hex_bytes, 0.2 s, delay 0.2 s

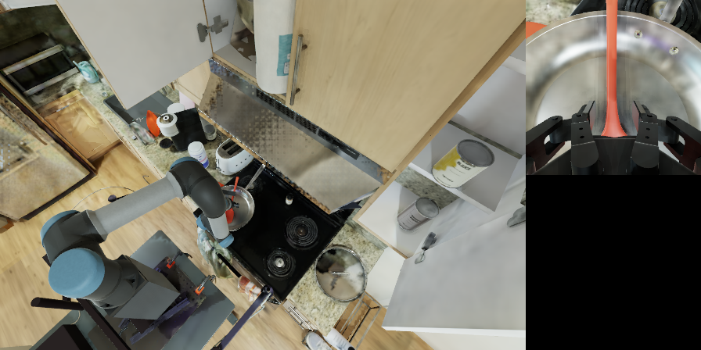R -206 1392 652, 8 90 43, 98 0 -19, 43. Camera 1444, 0 85 53, 100 0 0

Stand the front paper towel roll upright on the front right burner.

8E68686B47DA750849813
